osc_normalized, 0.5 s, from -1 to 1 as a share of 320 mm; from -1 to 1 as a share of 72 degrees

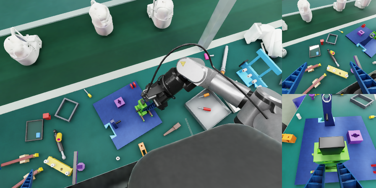R 356 -64 57, -14 69 -71, 98 21 2, 22. L 242 405 237, 74 -33 -59, -39 -92 2, 101. Camera 144 23 878, 31 -11 -94, -33 -95 0

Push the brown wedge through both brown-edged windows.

[-0.006, -0.004, 0.002, -0.001, 0.006, 0.004, 0.27, 0.000, 0.000, 0.000, 0.000, 0.000, 0.000, -1.00]
